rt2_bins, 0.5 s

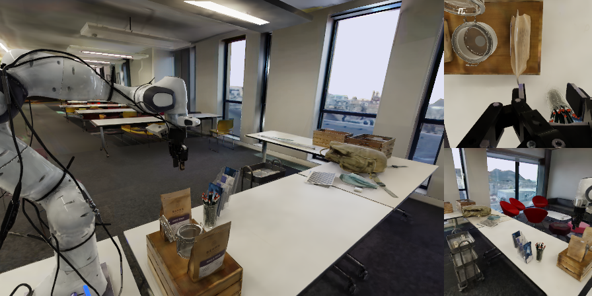R 369 20 416, 1 -4 -100, 1 100 -4, 53. Camera 14 -739 717, 58 77 -26, 80 -59 3

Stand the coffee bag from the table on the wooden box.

0 128 128 128 128 128 127 101
